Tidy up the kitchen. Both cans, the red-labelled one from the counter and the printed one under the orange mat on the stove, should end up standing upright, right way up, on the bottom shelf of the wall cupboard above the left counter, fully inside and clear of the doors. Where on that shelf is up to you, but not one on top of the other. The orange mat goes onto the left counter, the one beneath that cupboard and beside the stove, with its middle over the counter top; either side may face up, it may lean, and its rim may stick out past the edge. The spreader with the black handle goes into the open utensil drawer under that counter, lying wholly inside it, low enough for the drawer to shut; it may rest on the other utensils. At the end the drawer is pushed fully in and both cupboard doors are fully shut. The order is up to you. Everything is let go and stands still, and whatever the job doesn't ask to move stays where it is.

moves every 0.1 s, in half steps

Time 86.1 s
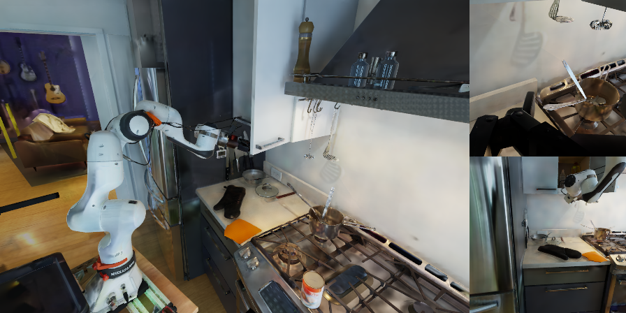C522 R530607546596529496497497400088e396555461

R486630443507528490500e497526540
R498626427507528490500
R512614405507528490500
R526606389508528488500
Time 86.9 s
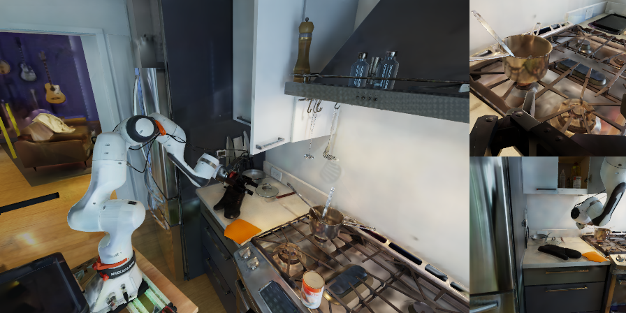C522 R528653504588529462462494408088e398561470

R566558363507526485500
R570554363507526485500
R577548366507524485500e556540527
R582544366508524486500e564544524
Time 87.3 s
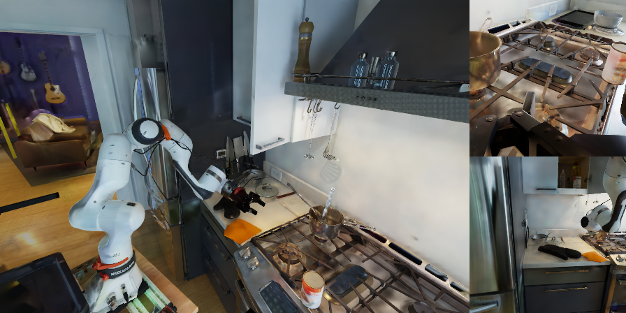C522 R532662481582527449448494415088e402564473

R588542366508522488500
R593540366508520488500
R597542366508520488500
R600540365508520488500
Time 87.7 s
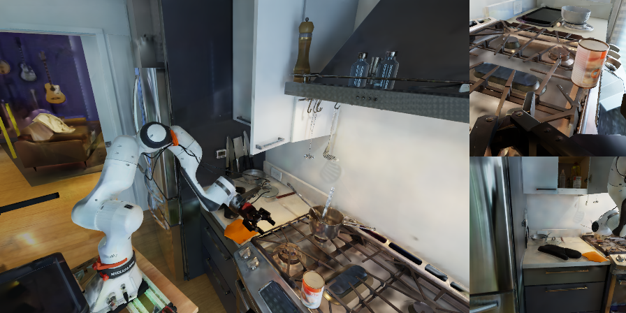C522 R540671451571525435434494425088e413570474

R605540367506520487500
R609538369506520487500
R608536382506518487500
R606536394504514486500
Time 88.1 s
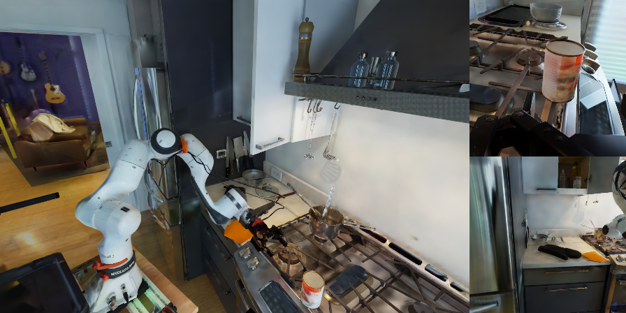C522 R547677426561524425423494436088e424577473

R598532419504510486500
R591528438504508486500e576566488
R582522464506502487500e561554486
R574518482507500490500
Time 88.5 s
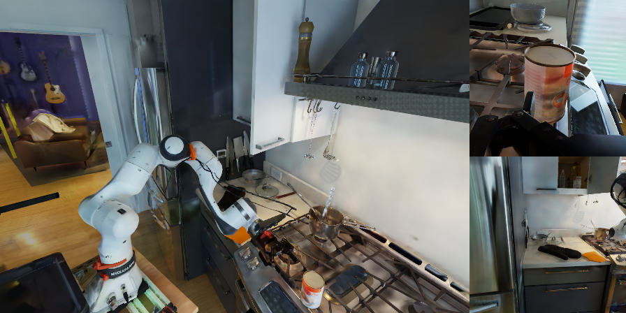C522 R552681413555523420419494442088e432583472

R565510503507496490500
R557506515507494490500
R553504524507494490500
R550504525507492490500
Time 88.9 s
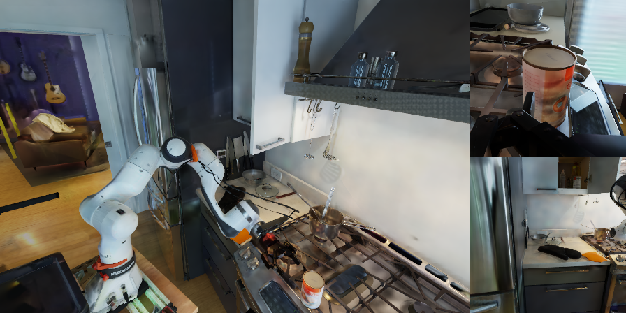C522 R554682410554522419418495443088e434585471

R550504525506494492500
R549502522506494492500
R546502520506494492500
R537500516505494494500
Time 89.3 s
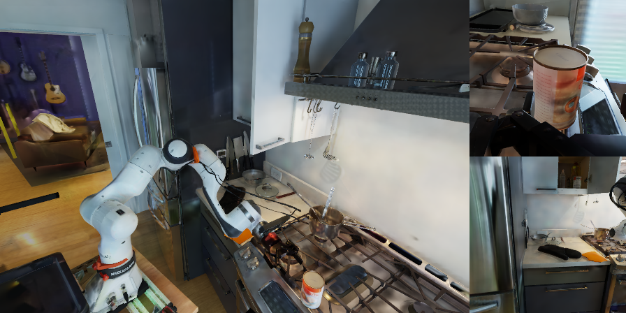C522 R558682412556523420418498442088e436587471

R524498511502496495500
R512498508
R503498503
R498498504
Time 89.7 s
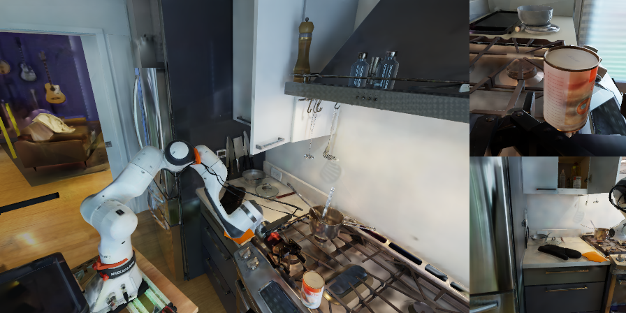C522 R560683413557522421419500441088e437588471

R496498500
R496496500
R496496500
R496496500
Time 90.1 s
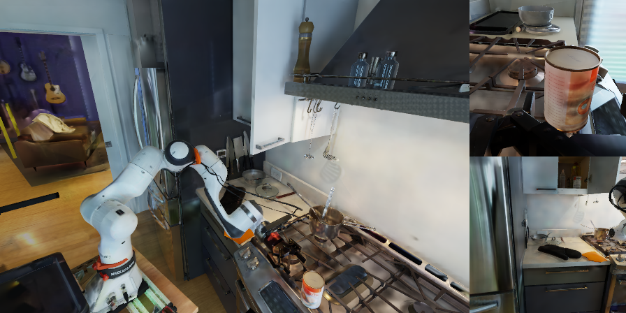C522 R561683413558522421419500441088e437589471

R494496499
R494498499
R494498499
R494498499
R494498499
R494498499
R496496500
R496496500
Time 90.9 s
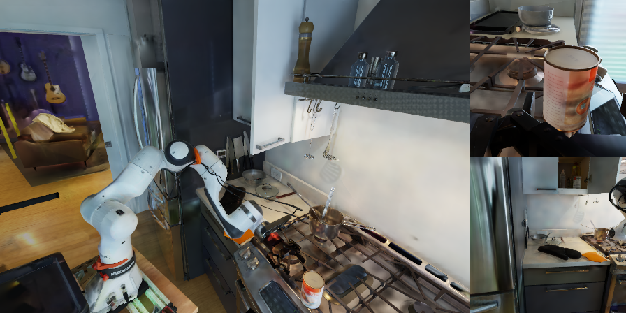C522 R560683413558522421419500441088e437588471

R497496501
R497496501
hold
hold
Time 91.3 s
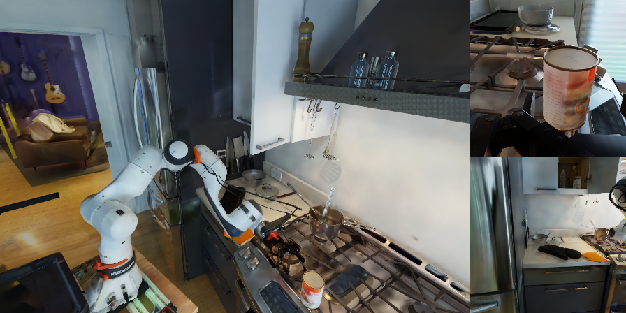C522 R560682413558522421419500441088e436588471

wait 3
R511508485
R521516472
R531522455
R542528444
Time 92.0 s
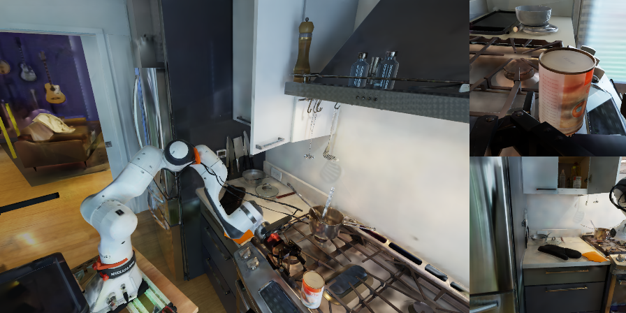C522 R560682411557522421419500441088e437588470

R551528444
R558524449
R560520454
R560518459
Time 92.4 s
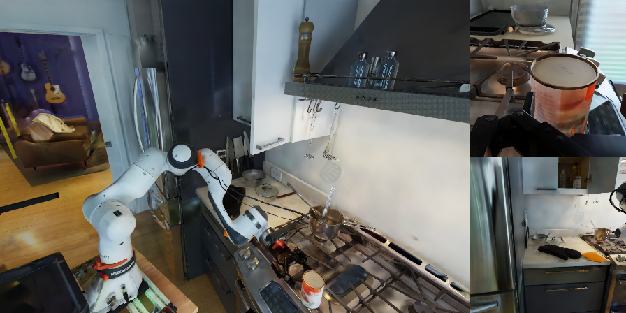C522 R564684402556523420418500442088e442591467

R555516465
R550516472
R540518483
R532518492
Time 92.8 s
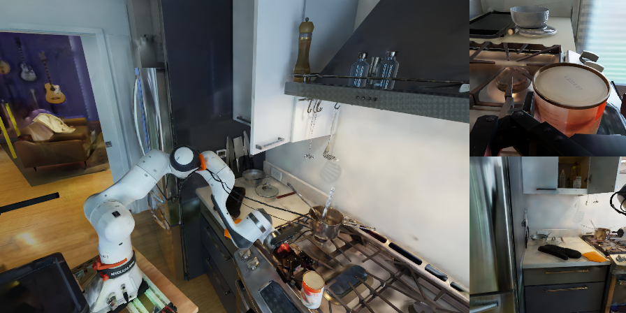C522 R568684398556523420418500442088e444593465

R526518496
R522518499
R522516499
R522516499
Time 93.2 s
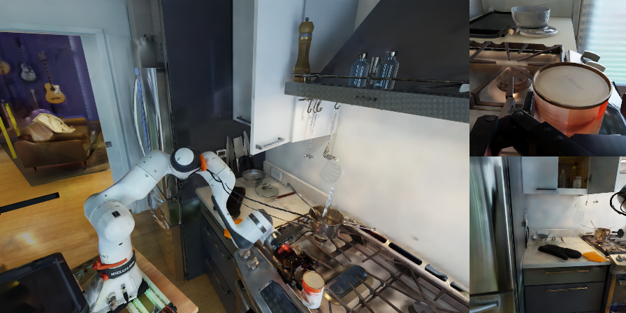C522 R569684398557522421419500442088e445594465

R521514498499498502460
R514512498499498502460
R509506500500500500460
R503502499500500500460
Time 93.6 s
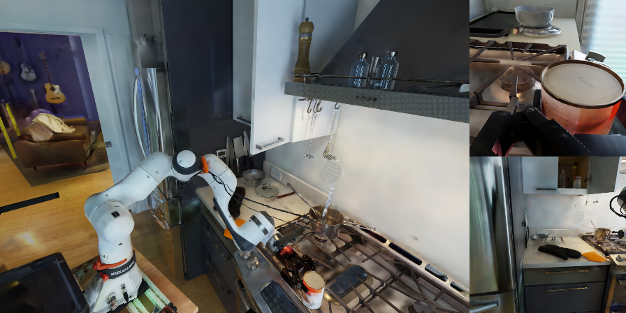C522 R571686397558522421419500441074e446596465

R499502502502500501460
R497502501502502501460
R497502501
R497502501
R497502501
R497502501
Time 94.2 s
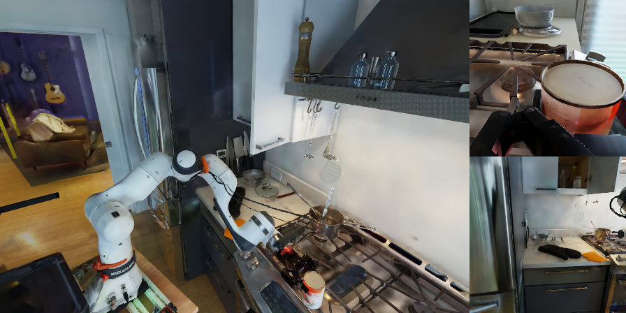C522 R572686397558522421419500441074e446596465

R497502501
R497502503
R497502503
R497502503
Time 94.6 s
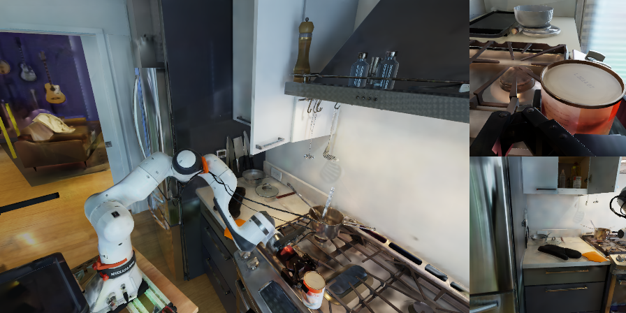C522 R572686397557522421419500441074e446596465

R497502503
R497502501
R497502501
R497502501
R496502500
R496502500
R496502500
R496502500
R496502500
R496478500
R496454500
R495412506
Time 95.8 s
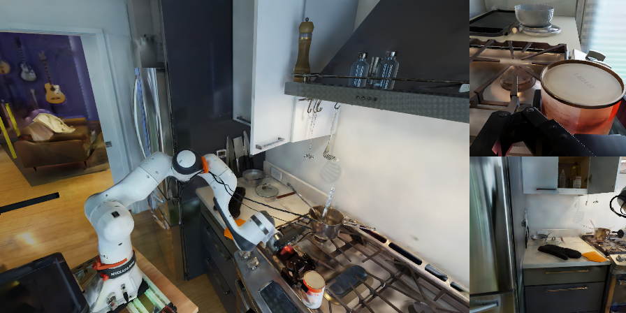C522 R572685398557523421419500441074e446595465

R494370508500498500490
R483350538499494497490
R471346566497488497490
R450374616495480496490
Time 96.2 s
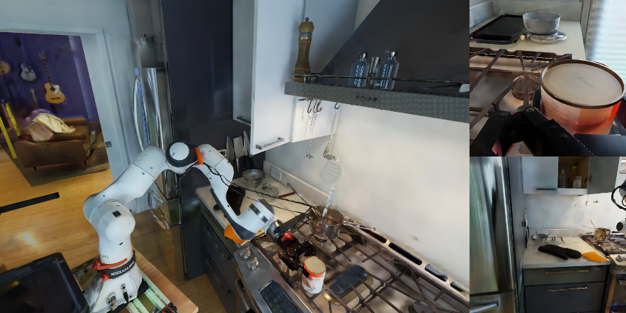C522 R572672406560524424422500438074e440586465

R435402651495474496490
R425420672494470495490
R424424676493470492490
R426422671492470488490
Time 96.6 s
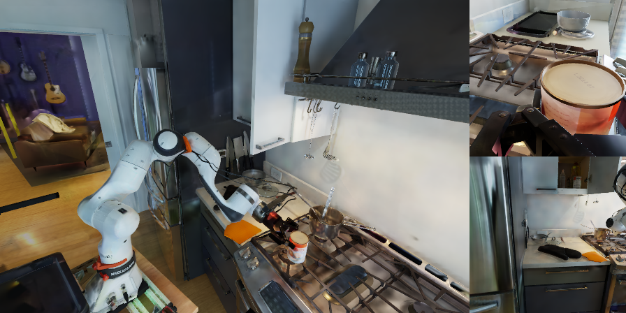C522 R563667435572526435433498425074e427576470

R431418664493472486490e407430498
R435416659496472485490e415434488
R438416658496472485490
R441416662498472486490
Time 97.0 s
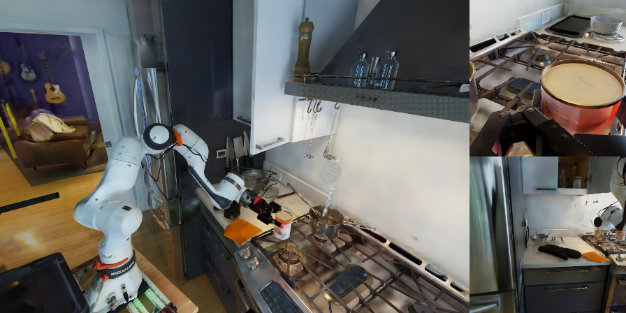C522 R555663461581524446445498416074e417570472

R440416664498472486490
R444418665498472486490
R445420666496470485490
R448418665495470487490
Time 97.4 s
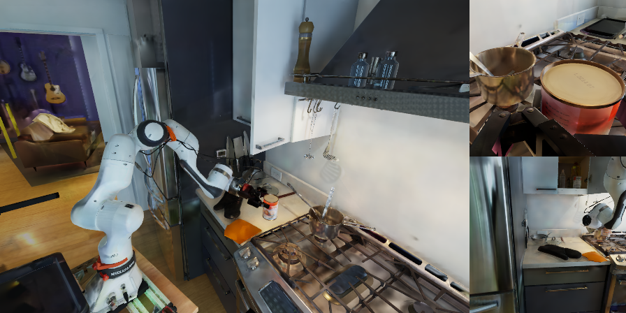C522 R545658489589524461460500409074e408566472

R454416668494470484490
R462402669494470484490
R465390671495468482490e473484492
R472368665495468482490e477480483
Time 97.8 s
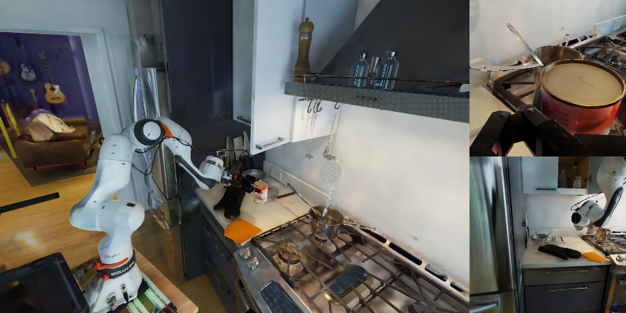C522 R535652518595523477476501403074e402565473

R476352658496468480490
R484330639497470481490
R488318626497470481490
R494306607497472481490
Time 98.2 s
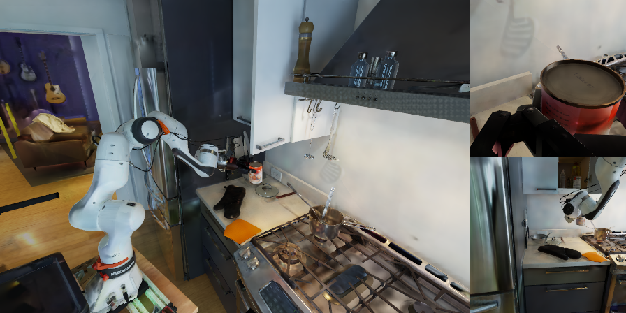C522 R529632544598517495494501400074e400562470

R497302595498470484490
R503296576498472484490
R506290564498472484490
R509288552498474484490
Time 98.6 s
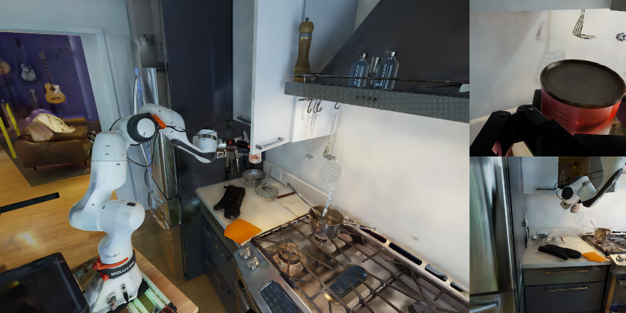C522 R528606558599513509509501400074e399557464

R512288547498476484490
R514290543498476484490
R515294544498476484490
R519310541499478487490
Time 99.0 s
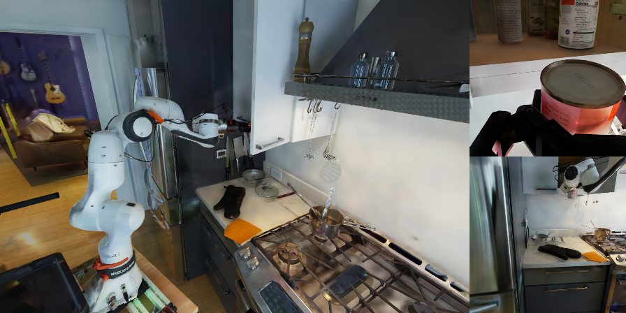C522 R529577565597508521521501402074e400553458

R523328541499480487490
R533360539499482488490
R542388538499484488490
R544422535499488488490
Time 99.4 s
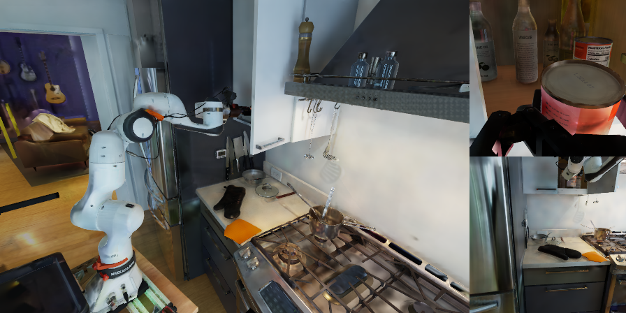C522 R532556568595506531531502405074e403553456

R541446536499492488490
R529470533498496490490
R517484532497498492490
R510490526499498493490
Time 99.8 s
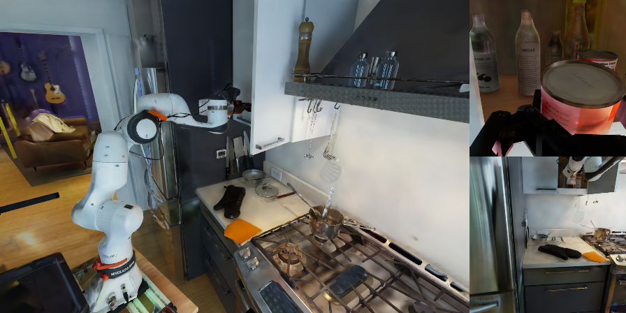C522 R535552569594504533533501405074e405555459

R505490522499498493490
R506488516499500493490
R507486514501500494490
R508488512
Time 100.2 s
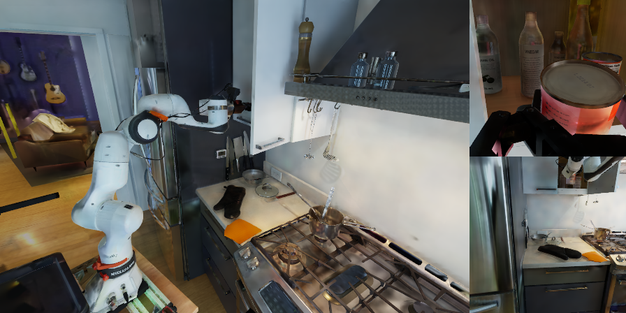C522 R535552571594503533533500406074e406556460

R507492508
R505496504
hold
hold
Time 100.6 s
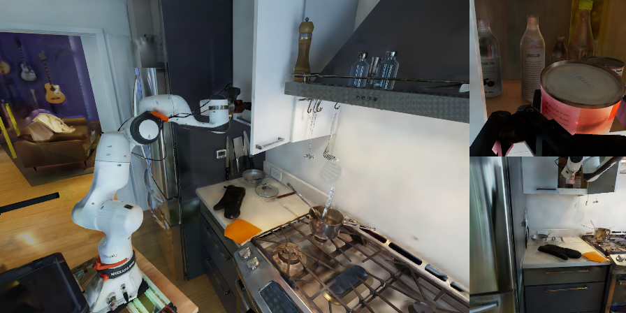C522 R537551572594501533533499406074e407558462

hold
R496502498
R496502498
R496502498
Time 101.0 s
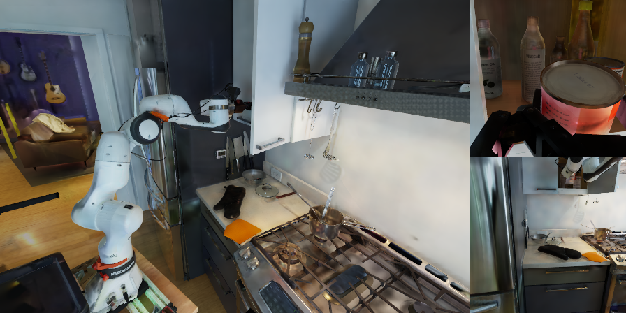C522 R537551572594501533533500406074e407558462

R496502498
R497504497
R497504497
R500504496
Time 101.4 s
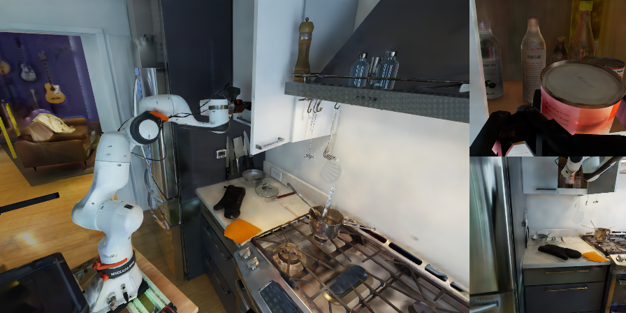C522 R536551573594501533533500406074e406558462

R500504496
R520506505497494501490
R539506515497488501490
R570506529497482501490
R597500539497478497490
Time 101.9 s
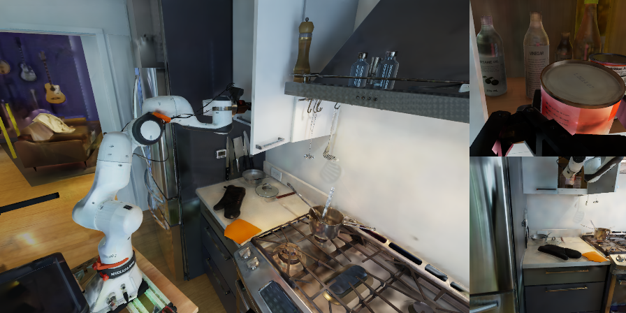C522 R540552574592504538538502408074e410560463

R601498548498476495490
R599500553497476492490
R588502557497476492490
R580502556500478491490
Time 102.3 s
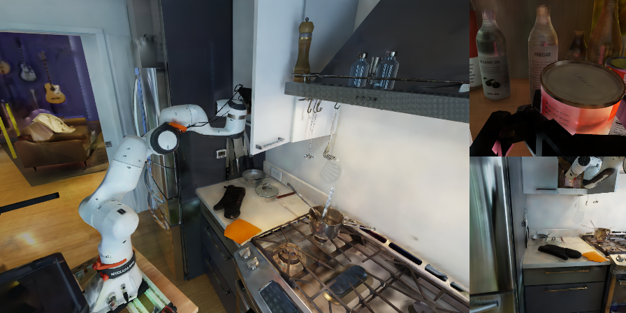C522 R552554579587505549549501413074e425571467

R568502544501482492490
R559502531501486492490
R547502517503492493490
R539504506503496493490
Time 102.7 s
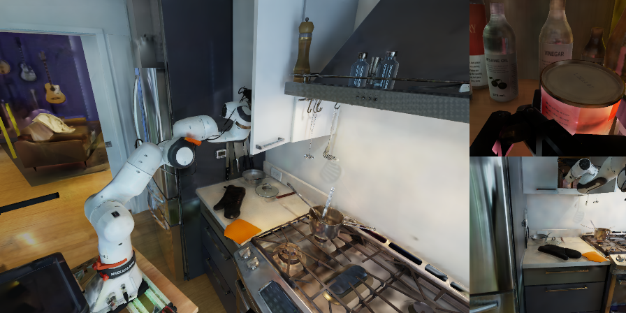C522 R558557585584504555555500416074e436584469

R529502498502500495490
R525502494
R521502492
R520504489
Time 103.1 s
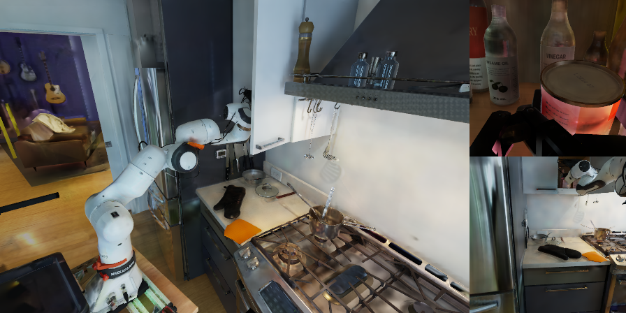C522 R559556586583502555555500417074e438588469

R521504487
R521504487
R519504487500502500514
R516504489500502500514
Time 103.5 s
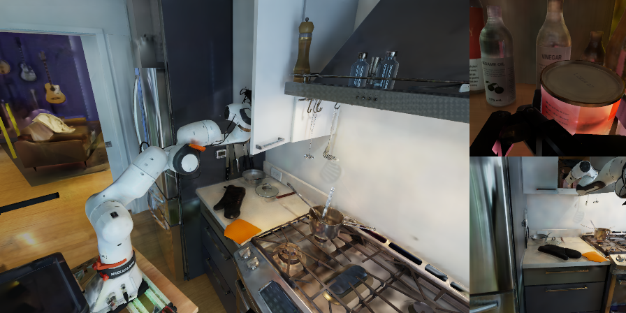C522 R561556585583502555555500417077e439590469

R509504495500502500514
R502506501499500502507
R499514506
R499518508
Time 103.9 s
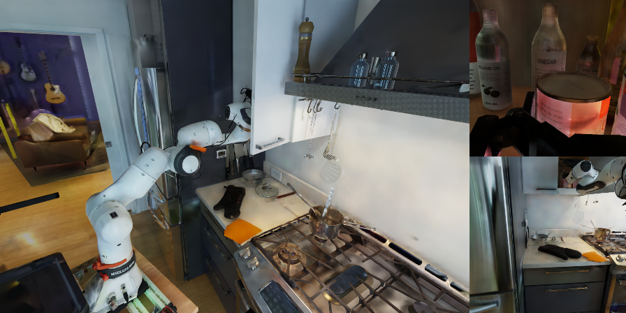C522 R562555584584501555555500416088e440591469

R498514504
R499508502
hold
hold
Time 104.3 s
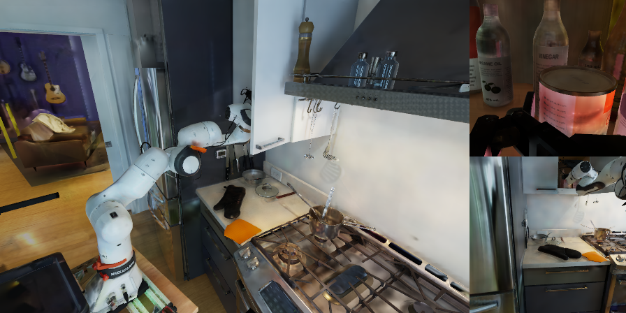C522 R562557585583502555555500417088e440591469

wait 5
R482498487500504500500
R463496475500508500500
R444492459500512500500
R433488444502514505500
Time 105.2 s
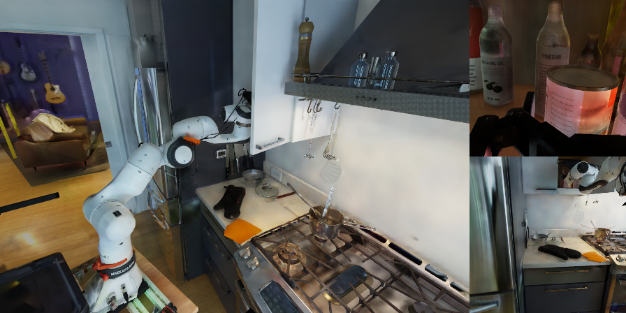C522 R558556584586499551551497414088e433583469

R422494434501520513500
R411506434500524520500
R393522435496534529500
R374532439493542534500
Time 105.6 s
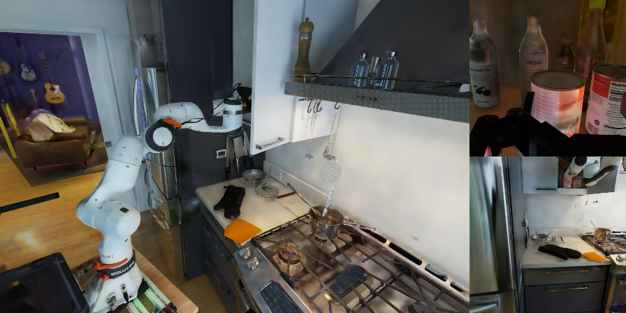C522 R548551575593503537537501407088e417566466

R363530430497540540500
R357526418503534543500
R367512395514524548500
R379500374524518548500
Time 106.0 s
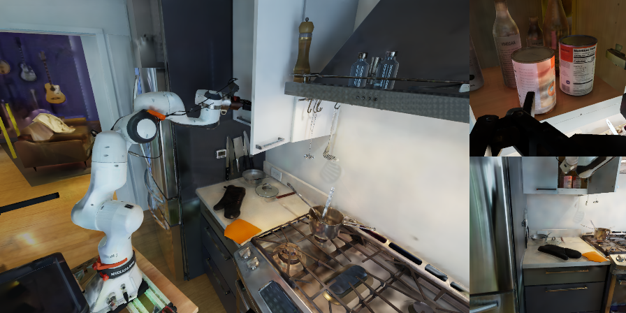C522 R532552563596520518516511402088e403554456

R385490361533514550460
R385484356538512548460
R381480359542510547460
R379480365545510546460
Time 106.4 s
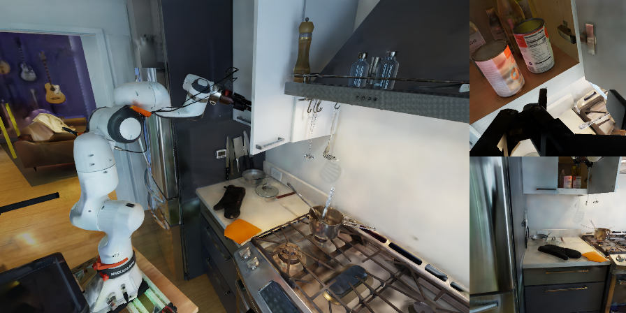C522 R521549545592536513503527404065e397545437

R381478368548512545460
R386476368548512544460
R398476367547514541460
R407476364546514538465
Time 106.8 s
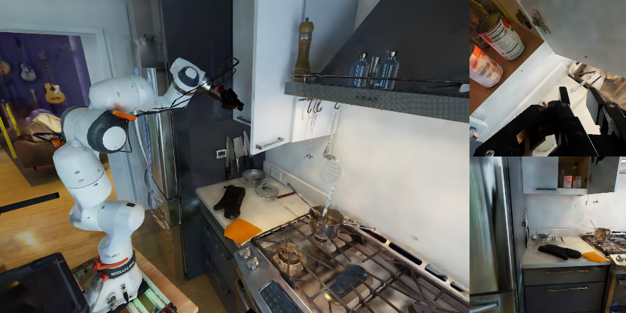C522 R507546524583554516486546412026e394543414

R425478364545512536474
R438480365544512533484e470530366
R455482366543512532494e468536376
R467484363542514530500
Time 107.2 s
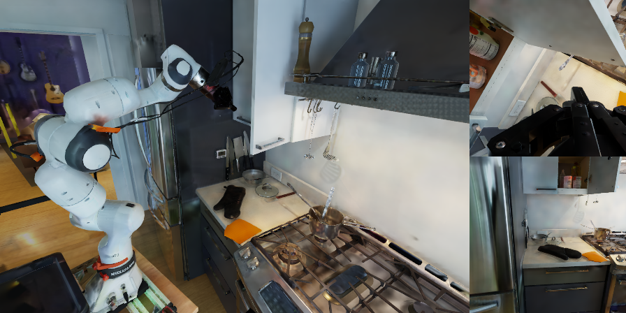C522 R498545503572566522470558424000e391547394

R486484365539512526500
R499484366540512524500
R527484372536508523500
R550482378535506520500
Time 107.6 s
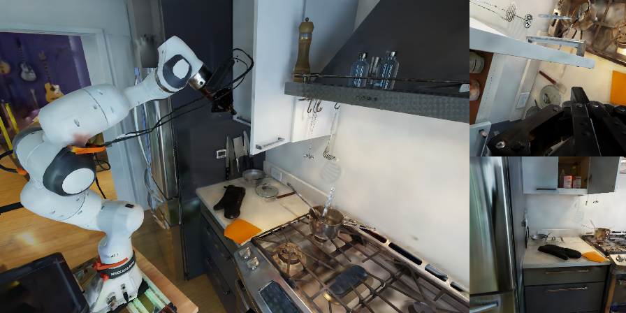C522 R499546480562572531455565439000e389554378

R576480389532502517500
R591478400527498512500
R605468426526492510500
R618458447526488505500
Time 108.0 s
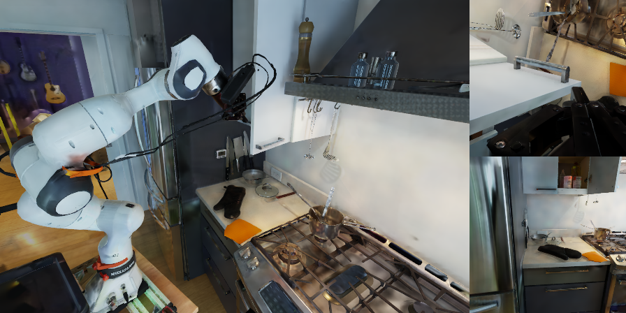C522 R510550463553574541447567448000e393559371

R620450492522486501500
R618446526517484497500
R608442562513484490500
R602438581508484486500
